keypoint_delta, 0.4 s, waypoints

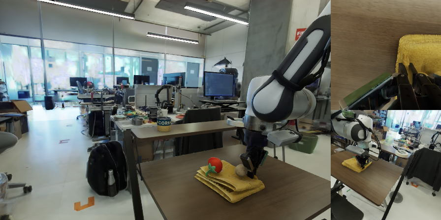R 322 317 537, -1 100 -2, -85 -2 -52, 9. Camera 341, 1 17 99, 100 -3 0

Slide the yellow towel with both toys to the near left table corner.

R449500419495500497509500507
